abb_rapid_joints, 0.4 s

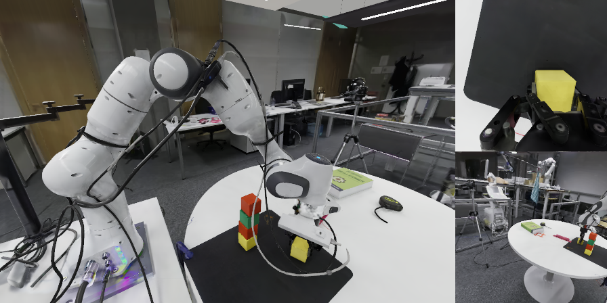R joints -15 39 -12 -111 16 147 -64, 540 -284 24, -2 1 -100, -43 90 2, 50. Camera 113 -578 575, 43 82 -37, 88 -48 -3
MoveAbsJ [-15.4,38.7,-12.0,-110.7,15.6,146.7,-64.4], vmax, fine, tool0;
g_MoveTo 50.5;

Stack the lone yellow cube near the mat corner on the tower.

MoveAbsJ [-14.1,34.1,-13.4,-113.4,14.2,145.8,-63.4], vmax, fine, tool0;
g_MoveTo 10.8;
